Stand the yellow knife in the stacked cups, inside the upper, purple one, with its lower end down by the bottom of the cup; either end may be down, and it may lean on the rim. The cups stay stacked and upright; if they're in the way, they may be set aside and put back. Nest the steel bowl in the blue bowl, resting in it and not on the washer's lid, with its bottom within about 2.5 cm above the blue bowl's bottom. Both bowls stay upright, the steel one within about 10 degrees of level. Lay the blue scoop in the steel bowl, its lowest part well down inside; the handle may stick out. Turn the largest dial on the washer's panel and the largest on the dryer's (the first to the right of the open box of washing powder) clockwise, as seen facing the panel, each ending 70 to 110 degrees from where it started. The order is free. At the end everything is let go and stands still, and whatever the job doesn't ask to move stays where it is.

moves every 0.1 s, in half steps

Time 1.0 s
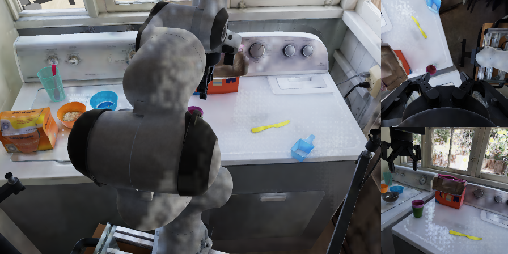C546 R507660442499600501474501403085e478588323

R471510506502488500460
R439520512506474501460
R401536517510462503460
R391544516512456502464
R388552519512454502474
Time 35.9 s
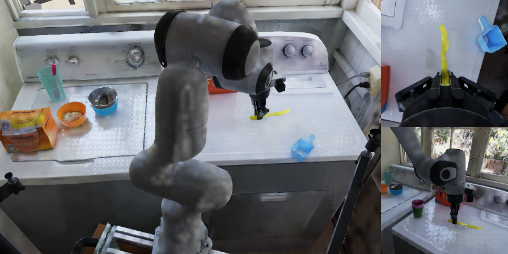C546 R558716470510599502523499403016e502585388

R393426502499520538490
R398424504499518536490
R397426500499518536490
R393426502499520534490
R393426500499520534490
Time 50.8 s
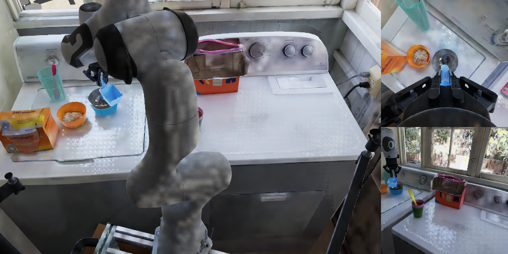C546 R408696497488598514575500566019e473588395

R504496499
R504494499
R502496498
hold
hold
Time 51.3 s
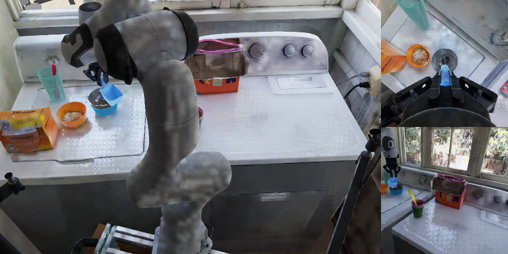C546 R408695497488598514575499566019e473588396

hold
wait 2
R483506520
R467514539
R449522557
R448526561
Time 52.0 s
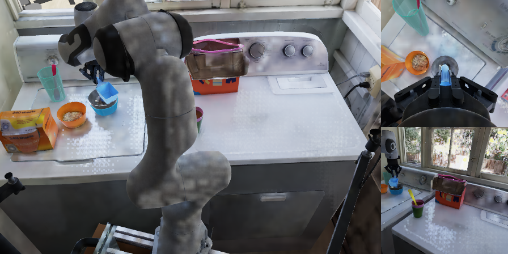C546 R401698505488598515575499566019e470594403

R448524561
R449528557
R467546539
R483558522
R497556506
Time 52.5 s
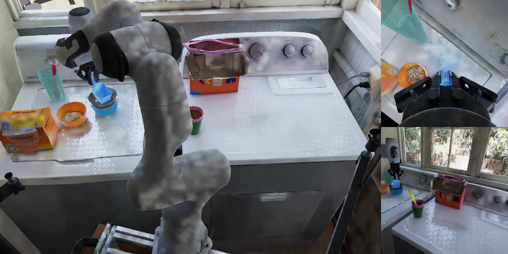C546 R393709514489598514575499566019e464605415

R499546504
R500532502
R500528502
R498514500
R498506500
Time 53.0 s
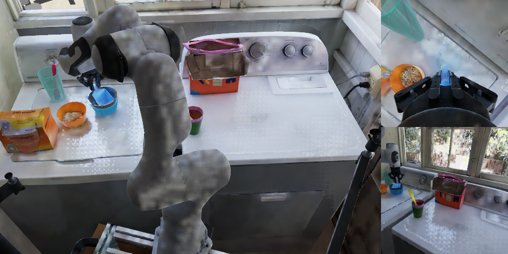C546 R392716515489598515575499566019e463608417

R500500500500502500519
R502500502500502500519
R500500500500500500519
R500500500500500500512
hold
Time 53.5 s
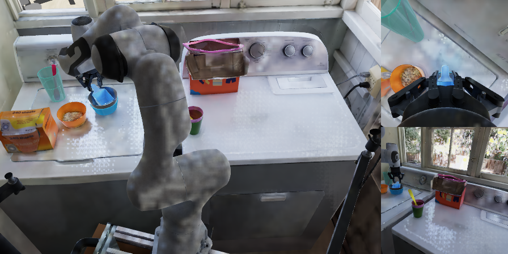C546 R392716515489598515576499565038e463607417

hold
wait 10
R500480500
R500458500
R500428498500500500522
R499416496498500500522
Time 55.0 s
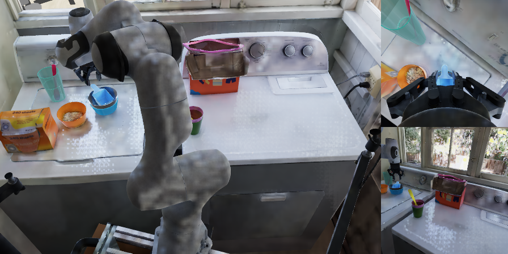C546 R392706515489598515576499565046e464604414

R500410498498498500519
R502408500498498500510
R502424500
R499440496
R500476498
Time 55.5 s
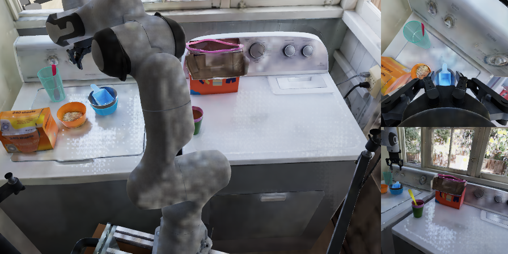C546 R392686515488598515576499565060e466599410

R500494500
R502504500
hold
hold
hold
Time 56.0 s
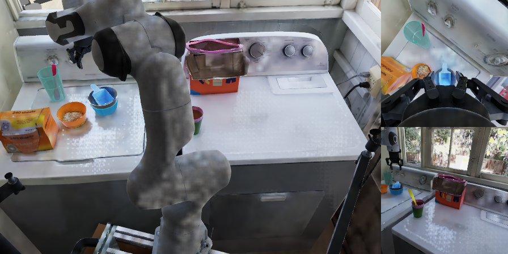C546 R393686515488598514576499565060e466599409

hold
hold
hold
hold
hold
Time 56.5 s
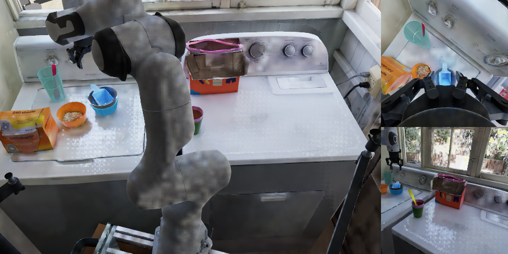C546 R393686515488598514575499566060e466599409

hold
hold
hold
hold
hold
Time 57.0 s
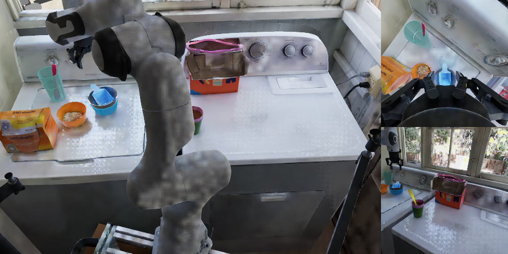C546 R393686515488598514575499566060e466599409

done
